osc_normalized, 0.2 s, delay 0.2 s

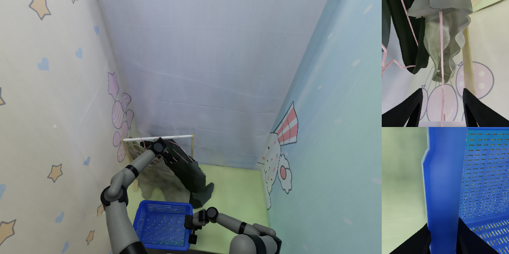R 294 26 89, 1 28 -96, 1 96 28, 18. L 604 259 416, 32 48 -82, -84 55 0, 44. Camera -75 -13 1319, 70 5 -71, 6 -100 -1

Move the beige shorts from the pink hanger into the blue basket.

[0.004, 0.017, -0.016, 0.000, 0.000, 0.000, 1.00, 0.006, 0.007, -0.005, 0.000, 0.000, 0.000, 0.01]
